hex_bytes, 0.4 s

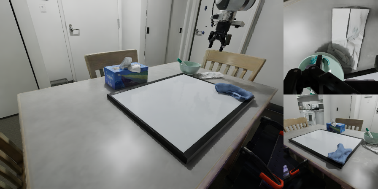R 491 133 944, -3 100 9, 34 9 -94, 88. Camera 315, 2 46 89, 100 -4 0

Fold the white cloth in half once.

8017FF80480080080000C
